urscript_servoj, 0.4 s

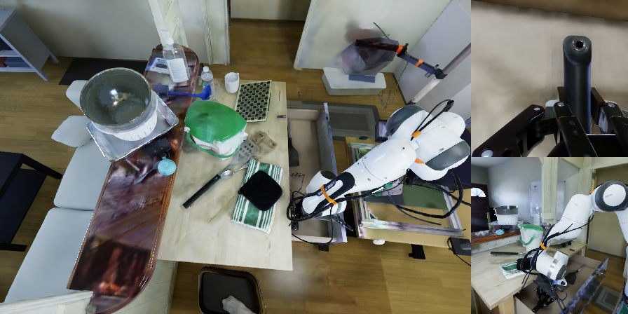R joints 28 25 6 -137 104 172 15, 420 245 -154, 18 35 -92, 98 5 21, 28. Camera 706 513 1014, 5 -45 -89, -99 -11 0
servoj([0.4833, 0.4314, 0.1122, -2.3878, 1.8080, 2.9984, 0.2628])
rq_move(175)

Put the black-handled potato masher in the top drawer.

servoj([0.4951, 0.4824, 0.1035, -2.3301, 1.8617, 3.0235, 0.2284])
rq_move(255)
